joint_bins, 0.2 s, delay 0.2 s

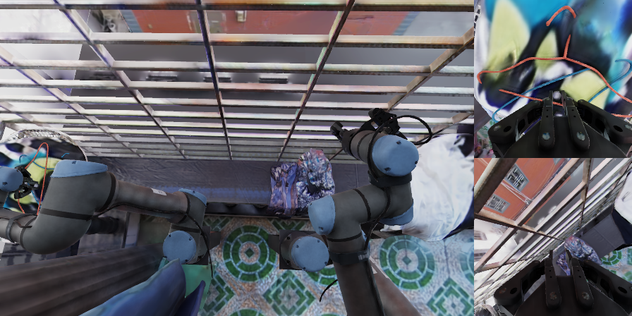R joints -72 -53 -113 -77 83 56, 366 -284 423, 46 3 -89, -57 -76 -32, 30. L joints -7 -122 -80 -67 90 -22, 214 899 121, 0 0 -100, 97 25 0, 20. Camera 76 1 1200, 26 4 -96, 4 -100 -3

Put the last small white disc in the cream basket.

128 128 128 128 128 128 88 128 128 128 128 128 128 116
